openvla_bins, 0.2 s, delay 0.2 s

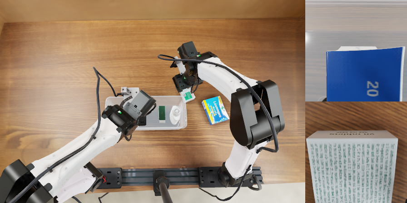R 139 -74 815, -5 18 98, 92 -37 11, 66. L -75 47 714, -3 -7 100, 100 -2 3, 37. Camera 788, 0 -30 -95

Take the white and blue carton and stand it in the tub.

128 128 128 128 128 128 173 128 128 128 128 128 128 90
